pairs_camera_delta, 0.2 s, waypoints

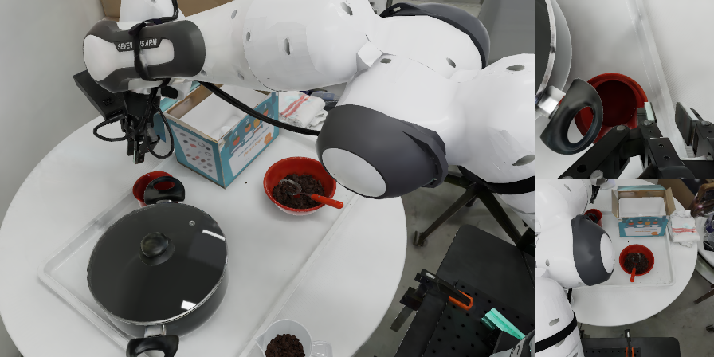R -275 -51 861, -27 75 60, -62 -61 49, 26. Camera 749, 0 -67 -74

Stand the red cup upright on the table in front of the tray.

position x=+2 y=+21 z=+28 rotation rx=+1.8 ry=+1.1 rz=-0.9 grip=-1
